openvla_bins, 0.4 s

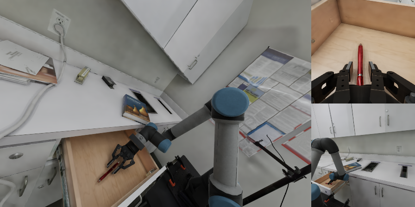R -205 307 470, -63 53 -56, -72 -66 19, 31. Camera 356, 60 -74 -29

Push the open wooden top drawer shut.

176 103 128 117 157 111 93
